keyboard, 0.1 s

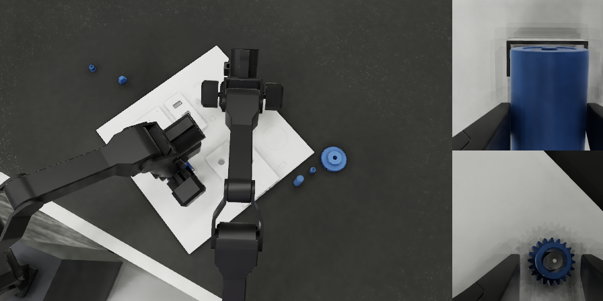R 34 866 414, 3 86 51, 100 -1 -5, 27. L -117 846 212, 13 99 10, 63 0 -78, 30. Camera 897, -1 96 29, 100 1 0

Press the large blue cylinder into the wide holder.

R> r1 x1 L> f2 x6
